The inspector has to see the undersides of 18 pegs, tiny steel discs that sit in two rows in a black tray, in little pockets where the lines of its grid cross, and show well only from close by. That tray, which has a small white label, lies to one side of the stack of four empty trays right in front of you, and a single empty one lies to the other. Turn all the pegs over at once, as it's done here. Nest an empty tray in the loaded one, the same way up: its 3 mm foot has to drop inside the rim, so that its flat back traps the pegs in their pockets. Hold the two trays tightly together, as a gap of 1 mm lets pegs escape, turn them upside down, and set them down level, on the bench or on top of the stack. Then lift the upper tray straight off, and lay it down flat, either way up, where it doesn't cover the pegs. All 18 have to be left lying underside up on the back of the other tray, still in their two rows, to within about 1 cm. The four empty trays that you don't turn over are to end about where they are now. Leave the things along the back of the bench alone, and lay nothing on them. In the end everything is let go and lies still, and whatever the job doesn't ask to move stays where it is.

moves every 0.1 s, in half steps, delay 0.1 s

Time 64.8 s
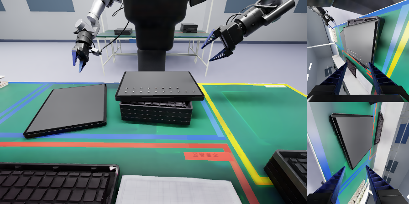C533 R391573452504562422503422438065e420480543 L558542417423563501563577499071e625461474

hold
hold
hold
hold
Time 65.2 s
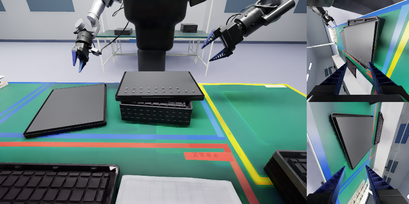C533 R391573452504562422503422438065e420480543 L558542417423563501563577499071e625461474

hold
hold
hold
hold
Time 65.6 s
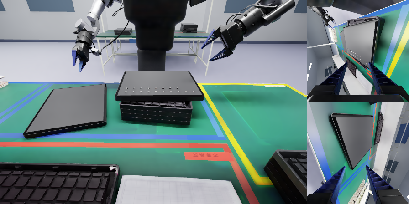C533 R391573452504562422503422438065e420480543 L558542417423563501563577499071e625461474

done
